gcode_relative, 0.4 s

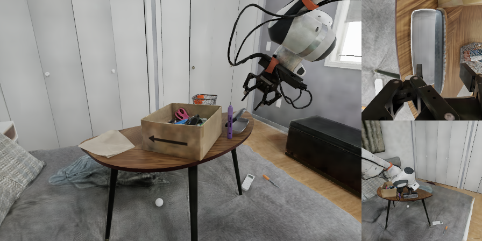R 581 -21 102, 46 30 -84, 72 43 54, 55. Camera 32 614 304, 82 -49 -31, -52 -85 -3

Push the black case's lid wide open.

G91 G1 X1.6 Y1.1 Z-29.1 A4.5 B-7.8 C-0.6 S0.1
